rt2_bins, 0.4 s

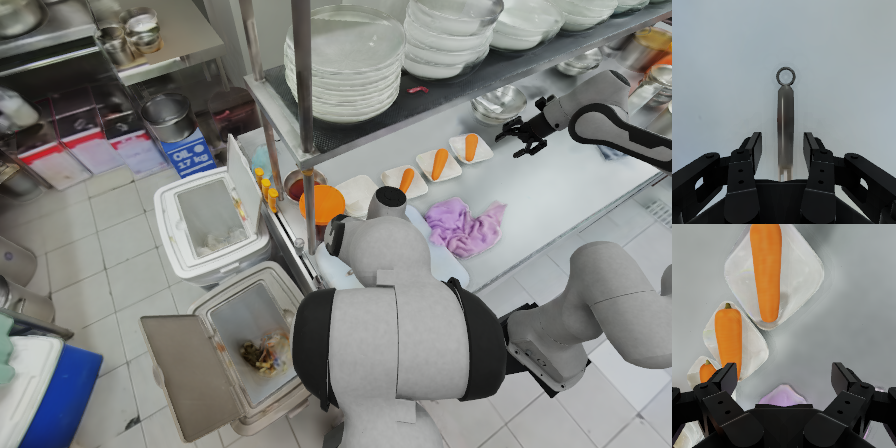R 496 -621 171, 33 32 -89, -73 -51 -45, 85. L 433 -25 57, 1 0 -100, -100 0 -1, 39. Camera 149 305 946, 43 -28 -86, -52 -85 2

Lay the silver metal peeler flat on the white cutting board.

0 128 128 128 128 128 128 0 98 143 185 127 129 128 19
